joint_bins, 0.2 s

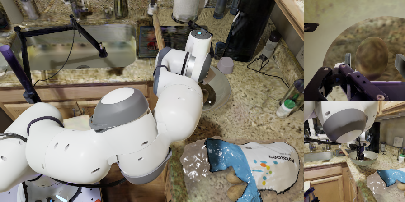R joints -40 63 73 -105 -67 113 74, 590 214 40, -1 1 -100, 30 95 1, 73. Camera 251 -358 863, 17 57 -80, 96 -29 0

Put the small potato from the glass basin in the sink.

128 128 128 128 128 128 128 211
